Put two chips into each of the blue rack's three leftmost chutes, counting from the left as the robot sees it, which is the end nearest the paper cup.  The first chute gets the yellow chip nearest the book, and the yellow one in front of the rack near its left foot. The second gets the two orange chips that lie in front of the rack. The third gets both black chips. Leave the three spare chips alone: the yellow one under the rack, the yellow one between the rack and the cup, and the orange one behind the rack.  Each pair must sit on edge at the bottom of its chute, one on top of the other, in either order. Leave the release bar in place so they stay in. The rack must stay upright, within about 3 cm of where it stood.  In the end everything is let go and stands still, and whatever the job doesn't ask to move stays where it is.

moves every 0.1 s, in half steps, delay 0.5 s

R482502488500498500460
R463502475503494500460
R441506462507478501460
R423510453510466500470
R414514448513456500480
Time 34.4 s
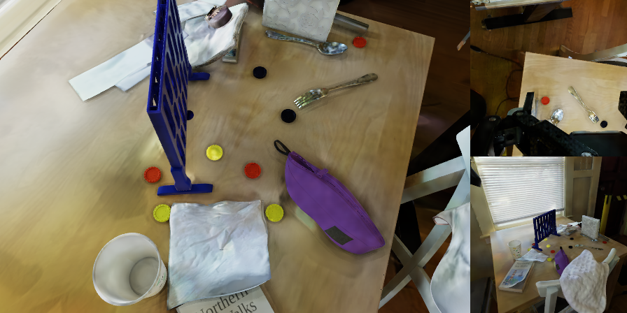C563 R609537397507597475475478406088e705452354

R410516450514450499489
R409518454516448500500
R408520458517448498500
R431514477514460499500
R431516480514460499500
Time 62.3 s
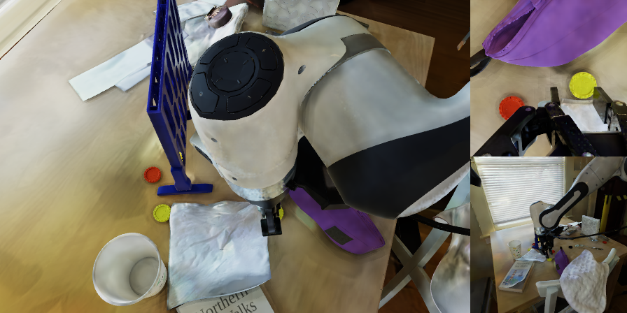C563 R512628292518598505509504400042e596505332

hold
hold
hold
hold
hold
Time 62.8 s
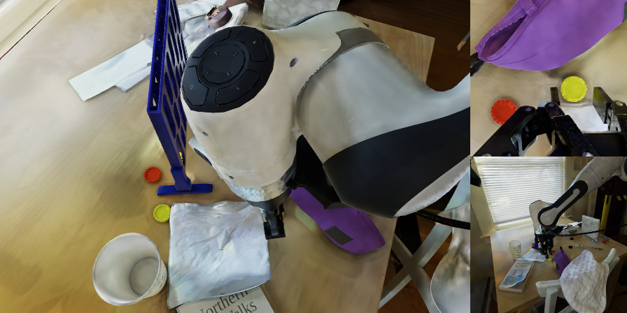C563 R513627290521598502510500401042e595505333

hold
R504506498
R508512496
R508512496
R508516496
R504520498
R503516497
R500516497
R497516497
R495516496
R494518495
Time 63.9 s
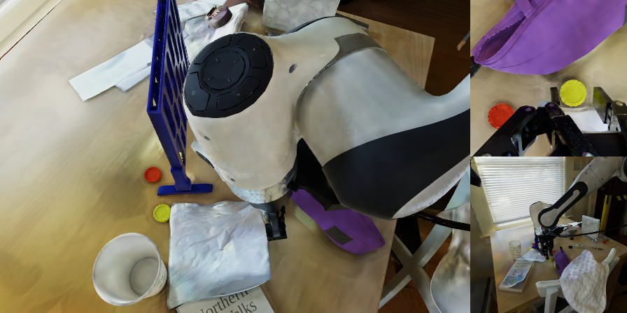C563 R514629290522598502510500401042e595506333

R491518495
R491520495
R489516494
R489512494
R488508496
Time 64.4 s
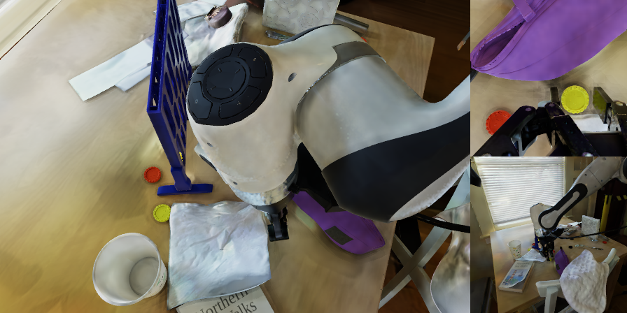C563 R515631290523597502510500401042e595507333

R488506496
R488506496
R493506497
R496506499
R497506503
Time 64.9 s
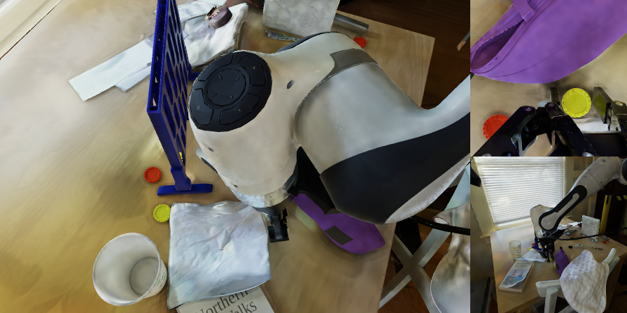C563 R516633290523597502510500401042e595508333

R499506504
R499506504
R499506504
R499506504
R499506504
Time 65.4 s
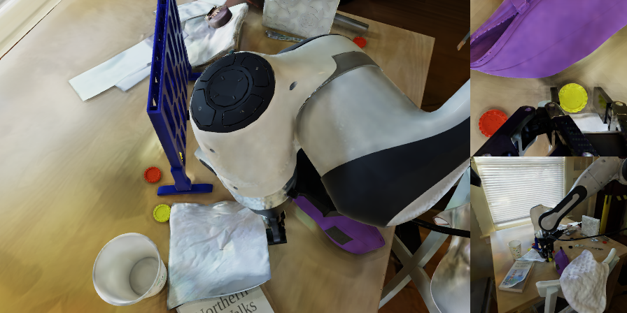C563 R514633289521598501510499401042e595508333

R499506504
R499506504500502500460
R499506504500502500460
R501506506500502500461
R505502507501500498470
R506502505501500498471
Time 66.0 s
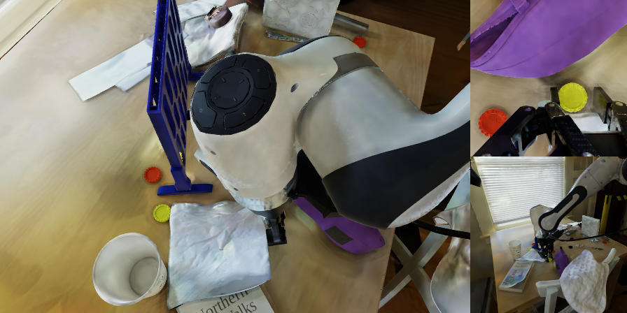C563 R514633289521598502510500401042e595508332

R506502505501500498471
R505502507
R505502507
R506502505
R505502507
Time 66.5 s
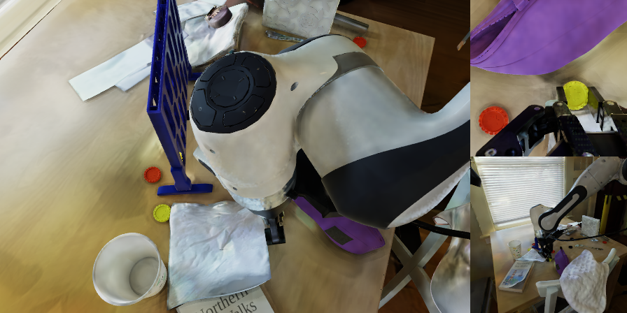C563 R514633289520598501510499401029e595508332

R505484507
R505468507
R502446507501502508490
R501422508499502517490
R497394516499502530490
R503374525501502540490
R504360537502502545490
R509354546503502547490
R508352553503502547490
R505352558502502548490
R497356557502502548490
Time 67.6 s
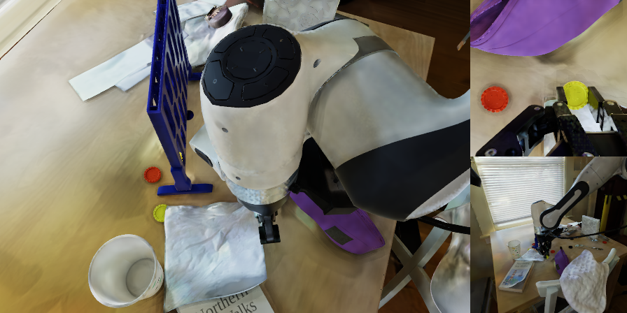C563 R508626288509600498509498400029e597501333

R493360556502502548490
R488368552502502548490
R484374549499502548490
R479384548498502547490
R476394545498502547490
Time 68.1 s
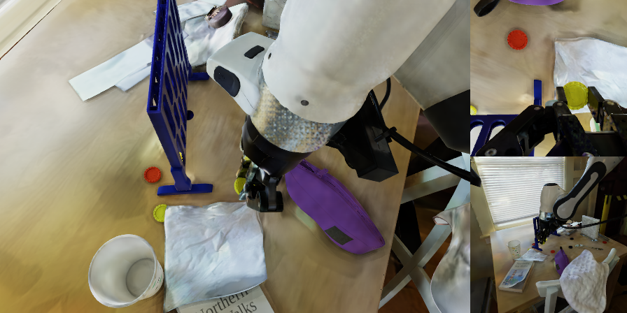C563 R499602292475597497508499400029e607480334

R472410541498502547490
R468424536498502547490
R467448528497502544490
R467474522498502540490
R468494518499502533490
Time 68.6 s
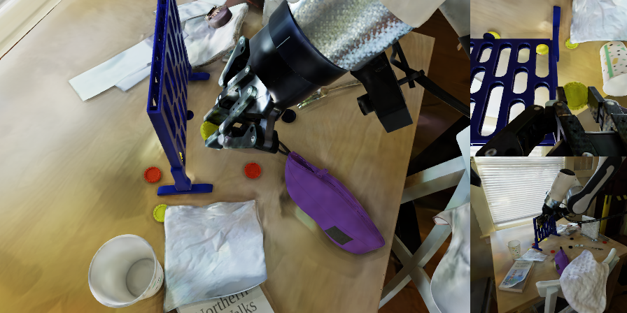C563 R488579300442582497506501400029e617470332

R469512519498502524490
R472520519499504517490
R472522521499504514490
R472518521498504512490
R472518521500504510490
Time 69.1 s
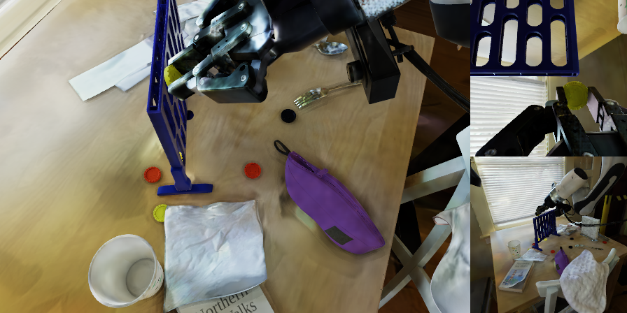C563 R480563305420560496506500400029e622473318

R474518520498506509490
R474518523498506509490
R481518520498506506490
R486516520499506504490
R491514521
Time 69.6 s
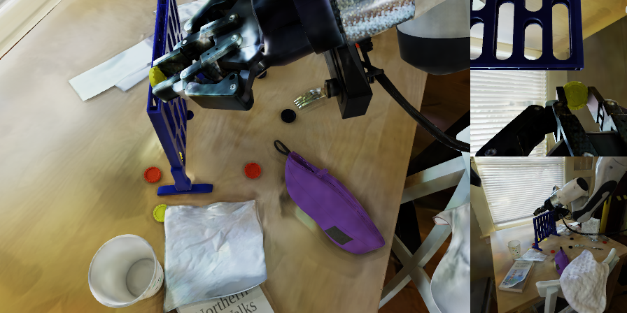C563 R476564305413550494507501400029e620484309

R494512523
R495510525498506499490
R497510526497506497490
R497510523
R498510519
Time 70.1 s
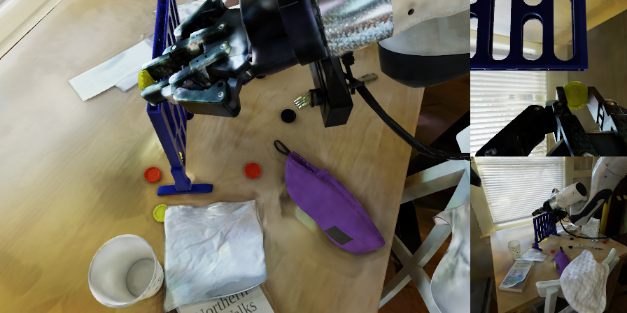C563 R473565305411545494507501400029e618490306

R500508513
R502506504
R501504498
R504504495
R503504497
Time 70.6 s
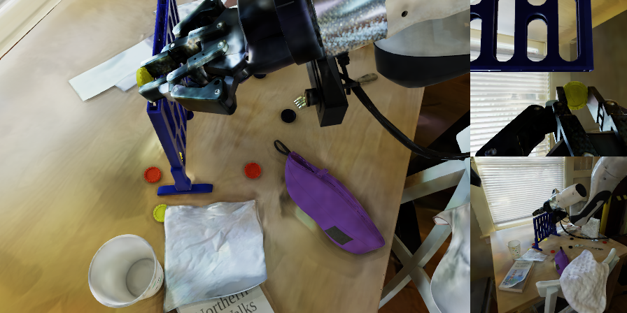C563 R472566307411545496505500400029e618491305

hold
hold
hold
R500496500
R501496498
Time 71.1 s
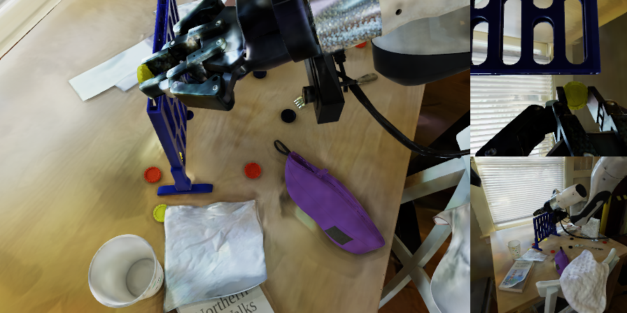C563 R472566308411545496504500400029e617491306

R501496498
hold
hold
hold
hold
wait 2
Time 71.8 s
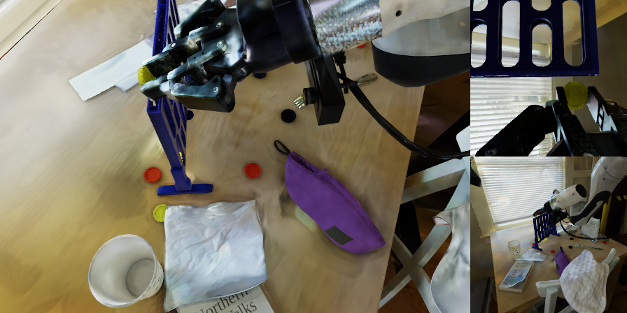C563 R472567308411545496504499400029e617491306

hold
hold
hold
R499502502
hold
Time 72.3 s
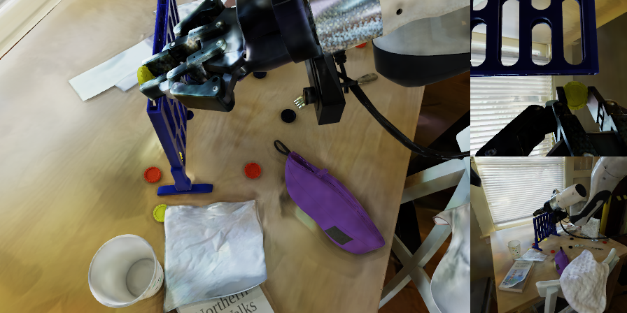C563 R472566308411545496504499400029e617491306

R499504502
R497506500
R497506500
R498506499
R496506499
R496508499
R496508499
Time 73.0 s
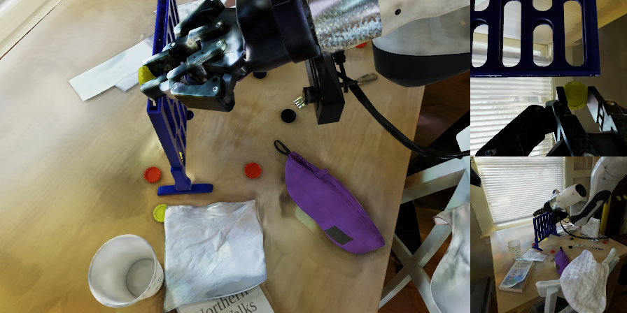C563 R472567308411546496504500400029e617491306

R493508499
R493510499
R493510499
R493508499
R493506499
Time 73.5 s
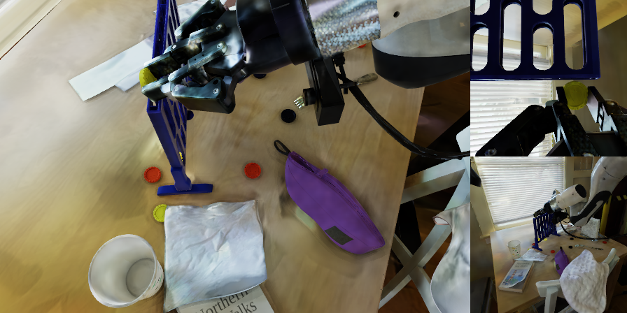C563 R472568308411546496504499400029e617491306

R493506499
R493506499
R493506499
R493506497
R494506498
R494506498
R496500499
R497496497
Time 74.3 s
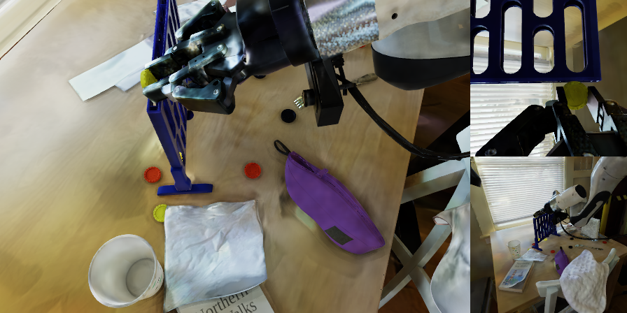C563 R472568309411546496504499400029e617491306

R501496498
hold
hold
hold
hold
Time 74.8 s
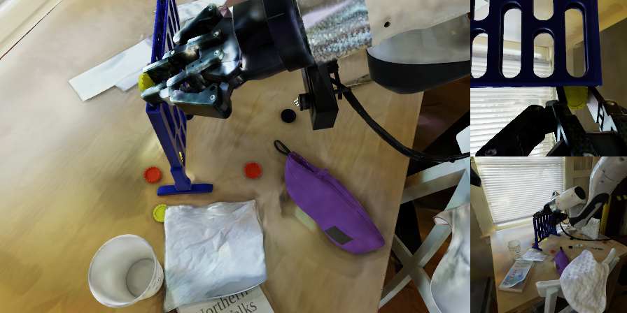C563 R471570308411546497504500400029e616493306

hold
hold
hold
hold
hold
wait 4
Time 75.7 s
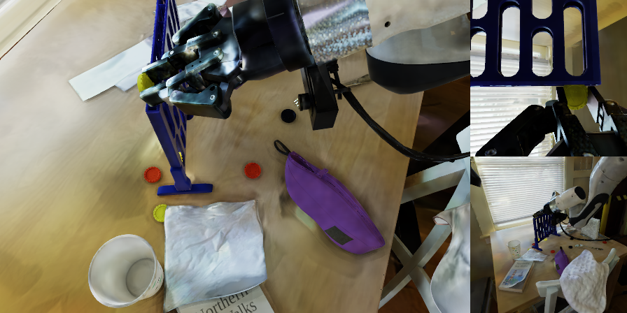C563 R471569308411545496504500400029e616493306

R502502501501500498517
R502502501501500498517
R502502501501500498517
R502502501501500498511
hold
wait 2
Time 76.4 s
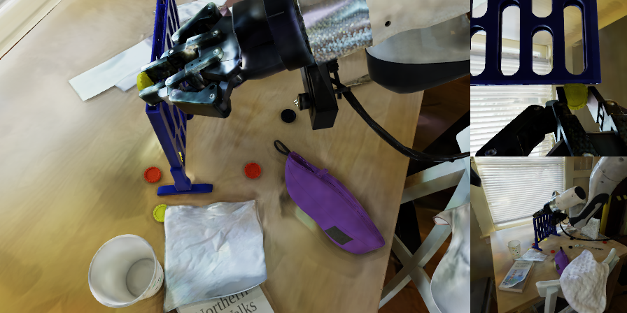C563 R471569308411545496504500400032e616493306

hold
hold
hold
hold
hold
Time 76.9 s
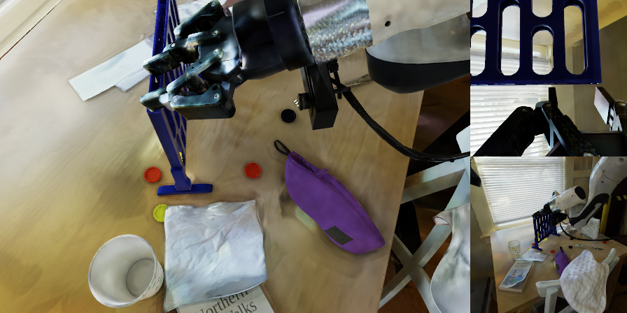C563 R471569308411545496504500400046e616493306

R500490500
R500484500
R500472500
R501462498
R526468500
R552478503
R562500504493508484500
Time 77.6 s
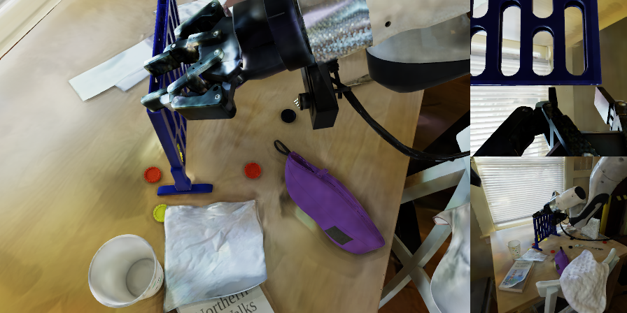C563 R471569308411545496505500400046e616493306

R564516503487514471500
R557528503483520461500
R555530499477524455500
R553534494474524453500
R551536495473524454500
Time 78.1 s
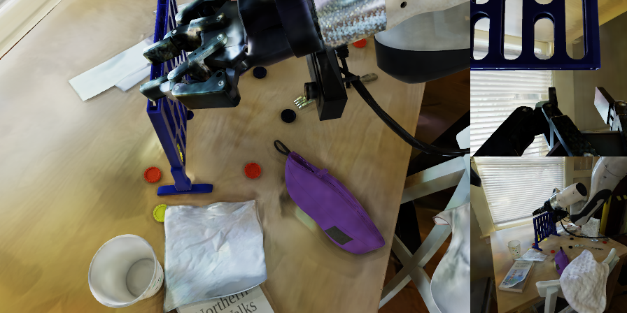C563 R473565309411545497504500400046e618489307

R548542495473522454500
R545544495474522456500
R541550494474522456500
R535552492476522457500
R529558490476522457500
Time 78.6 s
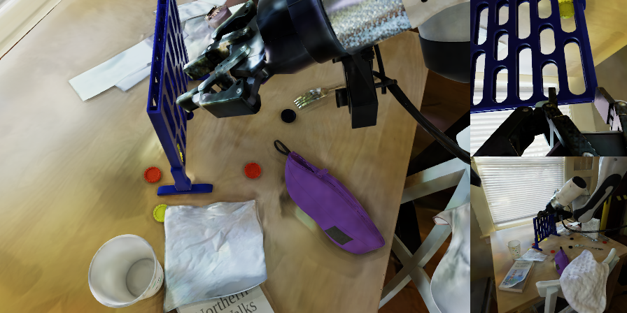C563 R482574310424565504488493401046e621477314

R527566489476522457500
R524572486474522456500
R521576484474522456500
R514582483474524456500
R510586482474524456500
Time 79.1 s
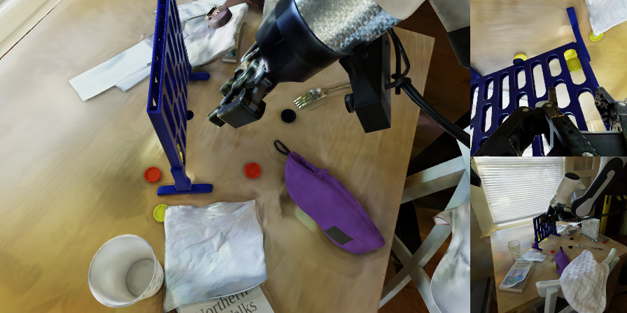C563 R492586312447585504469485406046e617470330

R506588479473524454500
R503588477471524456500
R499586476471524456500
R496584473470524458500
R493578471470524458500
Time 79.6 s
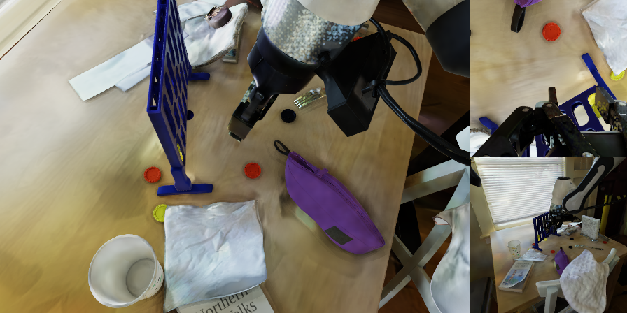C563 R500599313473596500450486415046e611474338

R488568470469524462500
R482552468473520470500
R480542468476516478500
R479534465480512484500
R482526465482512488500
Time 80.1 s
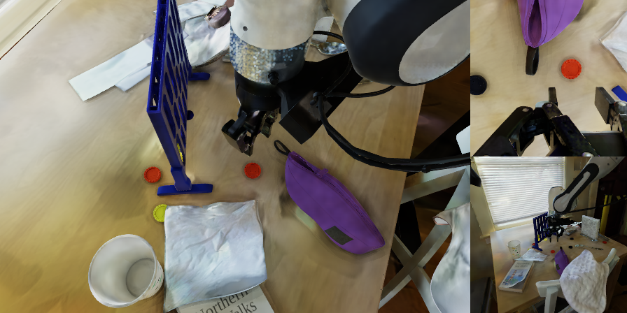C563 R505615314501600492434494425046e602484342

R484522466483512489500
R484518469485512490500
R486516470485510490500
R486516470485510490500
R486514470484510492500
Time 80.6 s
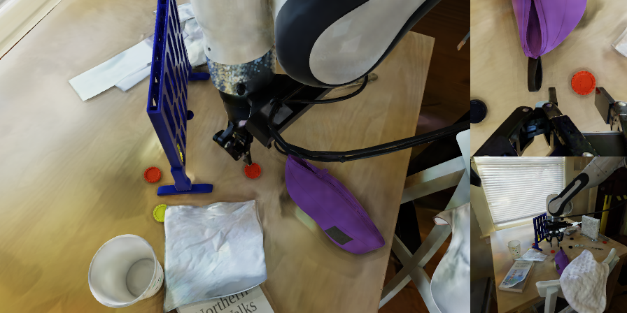C563 R506625315516597483427500431046e596497345

R484510472484510495500
R484504472485508496500
R486498473487508497500
R486494473487508497500
R487494471487506497500
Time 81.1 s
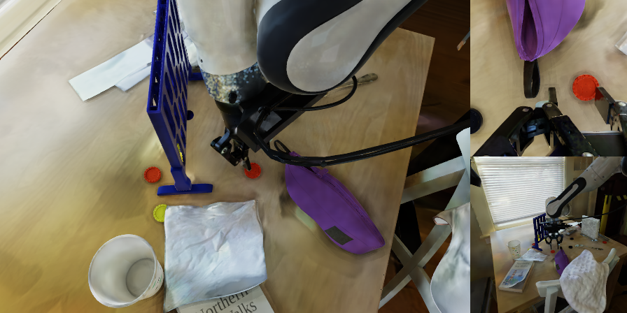C563 R506629314521596481426503433046e594502345

R487494471487506497500
R489498478488506498500
R492500488493504499500
R497502495
hold
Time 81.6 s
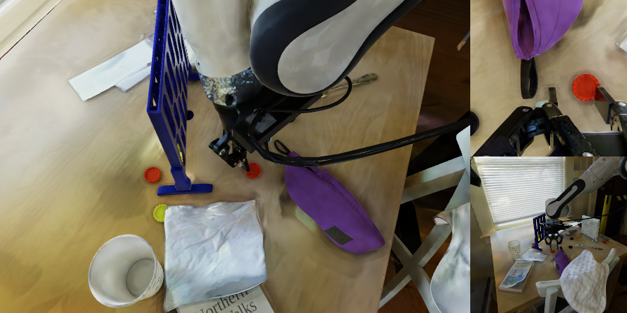C563 R506630313522595479425503434046e593505346

hold
hold
hold
hold
hold
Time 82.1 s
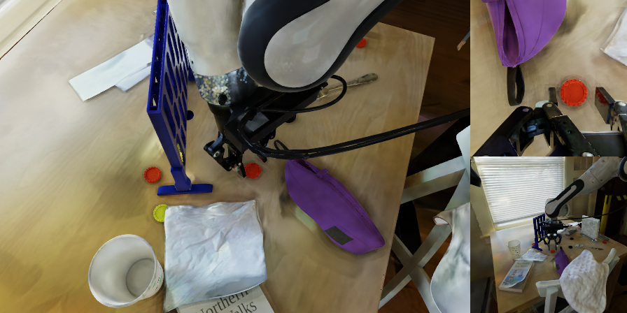C563 R504630311522594473422500437046e592507347

R503502500
R505506497
R505508497
R505512497
R504514498
R504516498
R501516498
R498518499
R497514497
R496510499
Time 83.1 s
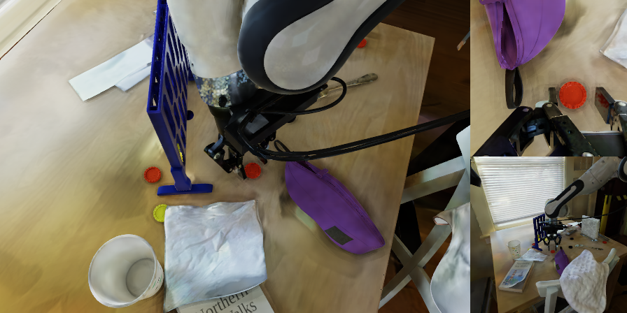C563 R505630310522594473423500437046e592507347

R494508498
R491506498
R491506498
R491506498
R494506498
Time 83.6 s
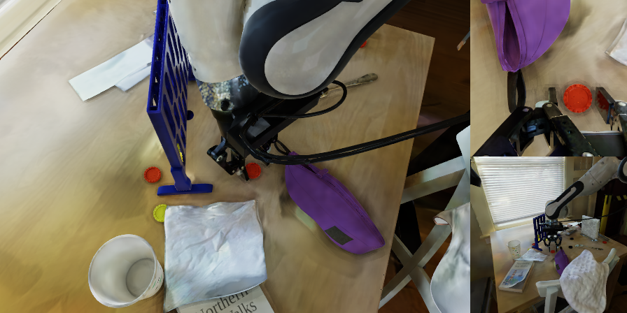C563 R506632310523594473423501437046e592508347

R494506498
R494504501
R496502502
R497502503
hold
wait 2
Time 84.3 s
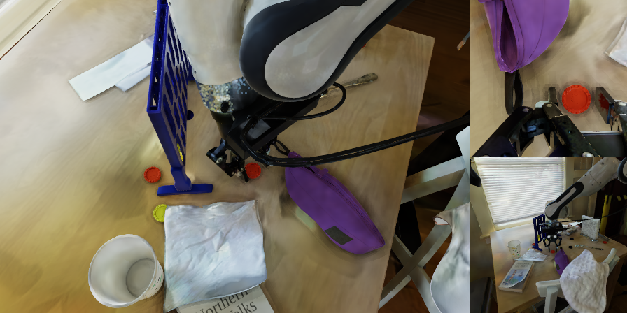C563 R505633309523594473423500436046e592508346

hold
R500500503502500501460
R500500503502500501460
R500502503502500501460
R504504501501500498466
R506504499501500498471
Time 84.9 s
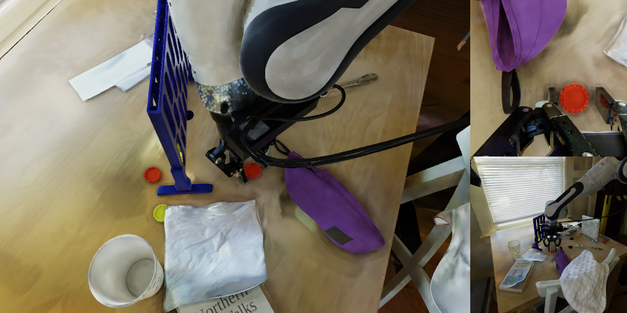C563 R505633309522594473423500436046e592509346

R506504499501500498471
R506504499501500498471
R506504499
R506504499
R506504499
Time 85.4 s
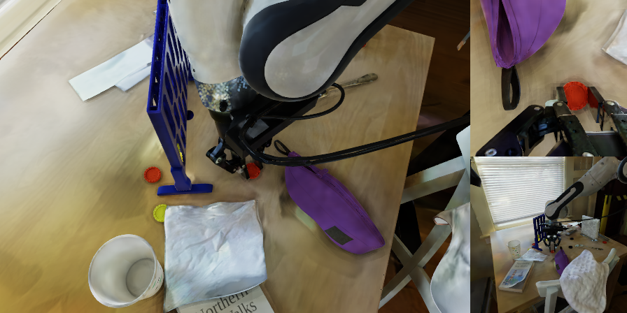C563 R504632310521594474423500437029e592508346

R506504499
R506488499
R506474499
R506456499503494505490
R503438500507490513490
R503420503511482524490
R511410509518478532490
R517404514522472536490
R523400519527470537490
R525396523525470539490
R524396525527470540490
R521396528525470539490
